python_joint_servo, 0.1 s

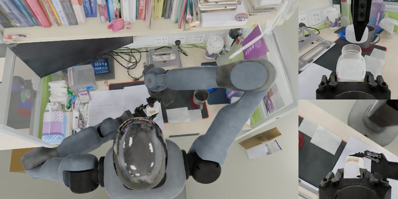R joints -102 -65 76 121 -4 41 -41, 320 -75 211, 0 0 -100, -52 85 0, 38. L joints 42 -39 31 -130 -42 31 -9, 327 -70 100, 43 -74 -53, -87 -50 0, 57. Camera -49 -21 1299, 34 -2 -94, -8 -100 -1
right.servo_j([-1.777, -1.142, 1.332, 2.112, -0.062, 0.720, -0.724])
right.gripper.move(0.038)
left.servo_j([0.735, -0.686, 0.549, -2.268, -0.741, 0.543, -0.157])
left.gripper.move(0.057)

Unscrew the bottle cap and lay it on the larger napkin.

right.servo_j([-1.727, -0.996, 1.238, 2.178, -0.098, 0.725, -0.749])
right.gripper.move(0.000)
left.gripper.move(0.017)
